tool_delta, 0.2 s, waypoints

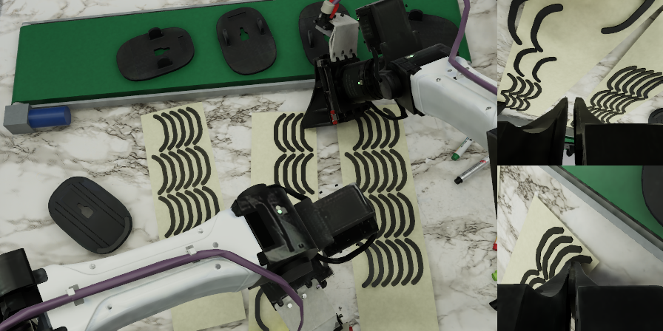R 17 834 425, -74 64 21, 65 59 48, 0. L -42 773 204, 0 99 11, -86 5 -51, 9. Camera 852, -9 92 38, 100 9 0

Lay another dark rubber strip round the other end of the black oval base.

R495503503497498502500 L524485496495506532499
